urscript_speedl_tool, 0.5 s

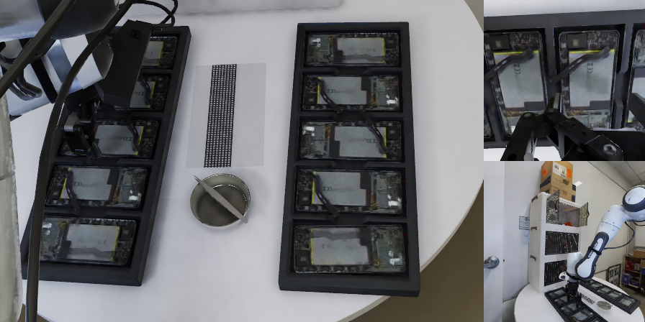R -315 823 603, -1 100 0, -15 0 -99, 82. Camera 864, -10 83 54, 99 12 0

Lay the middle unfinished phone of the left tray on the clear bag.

speedl(in_tool([0.001, 0.000, -0.002, 0.00, 0.00, 0.00]), a=5)
rq_move(21)
